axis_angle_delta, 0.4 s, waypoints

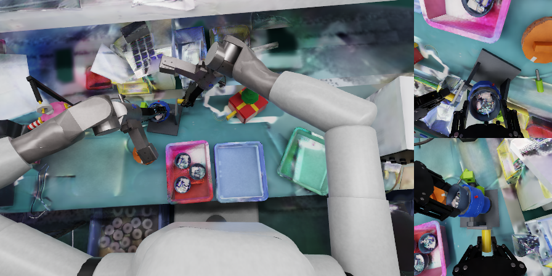R 479 113 118, -8 52 -85, 97 -14 -18, 18. L 422 210 137, 35 -18 -92, -28 91 -29, 61. Camera 138 3 855, 27 4 -96, 1 -100 -4

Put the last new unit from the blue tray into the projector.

right position: 0.0 0.0 0.0; gripper: 0.0
left position: 0.3 0.0 -0.5; rotation: 0.99 0.15 -0.08 0.1; gripper: 2.0
